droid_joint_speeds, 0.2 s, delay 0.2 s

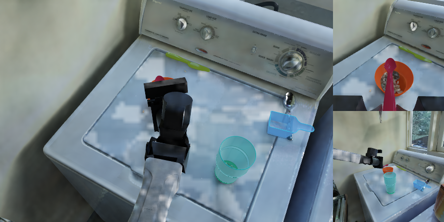R joints 18 108 82 0 -19 -10, 500 216 114, 70 58 -41, 64 -77 2, 21. Camera 146 -3 756, 47 28 -84, 51 -86 -1

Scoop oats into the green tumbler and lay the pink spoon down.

[0.02, -0.01, 0.04, -0.06, 0.04, 0.01, 1.00]
